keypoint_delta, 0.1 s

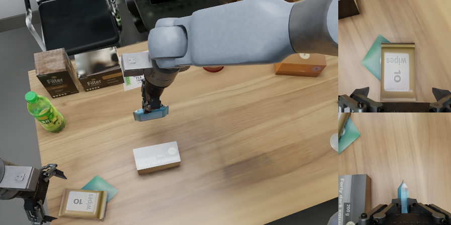R -69 750 363, -25 97 -5, -20 0 98, 10. L -284 797 131, 27 96 -2, -9 0 -100, 100. Camera 899, 0 90 43, 100 0 0

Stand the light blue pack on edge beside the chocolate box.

R499525498498500506500500492 L504519500501500504500501495
